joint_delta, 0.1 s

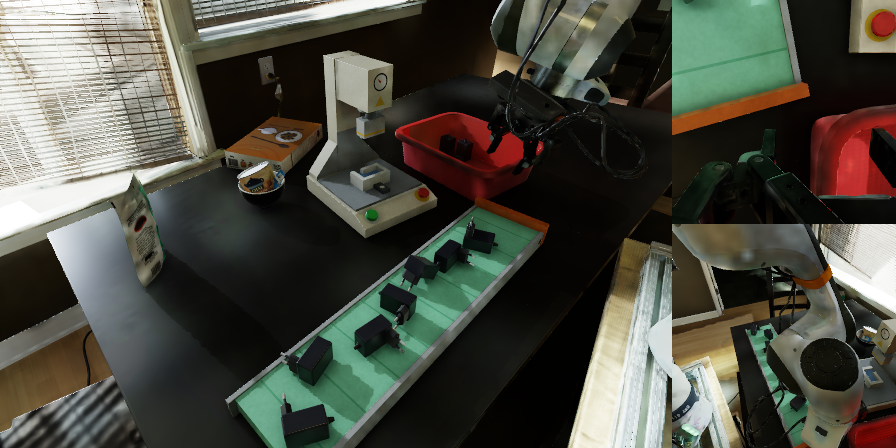R joints -28 6 -6 -152 54 168 24, 364 -281 153, 30 -1 -95, 90 -33 29, 69. Camera 191 502 535, 51 -63 -59, -80 -60 -4

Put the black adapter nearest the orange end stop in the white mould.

R514453530441717487539500
